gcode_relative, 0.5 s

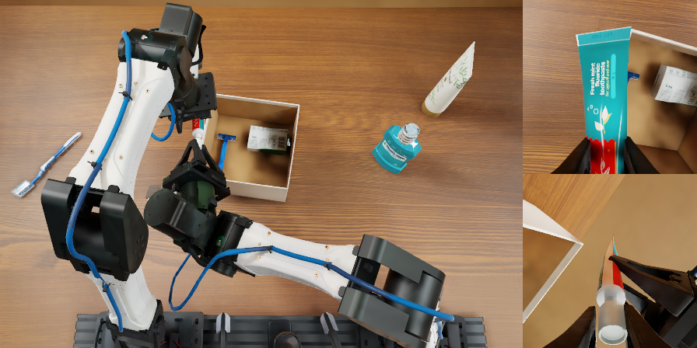R 312 156 188, 94 13 -31, 18 60 78, 18. L 393 161 171, 13 -9 -99, 13 -99 10, 21. Camera 31 37 927, 30 0 -95, 1 -100 0

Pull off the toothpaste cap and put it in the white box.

T1 G91 G1 X-0.1 Y0.4 Z1.1 A0.1 B0.0 C0.0 S4.4
T2 G91 G1 X0.4 Y-0.1 Z0.1 A0.0 B-0.1 C0.0 S13.2
